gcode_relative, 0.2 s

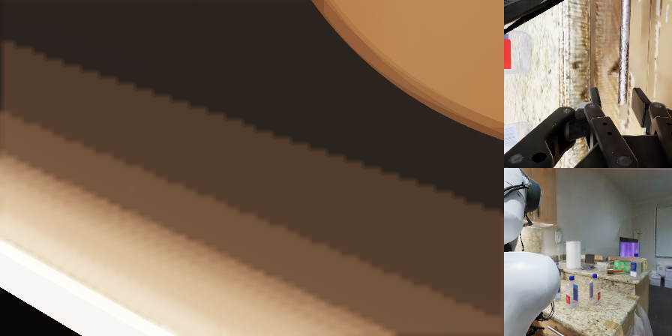R 299 280 -41, 82 -22 -52, -54 0 -84, 37. Camera -23 871 741, 40 -67 -63, -86 -51 0

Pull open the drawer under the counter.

G91 G1 X9.3 Y2.4 Z-9.7 A0.1 B-2.5 C0.3 S37.1
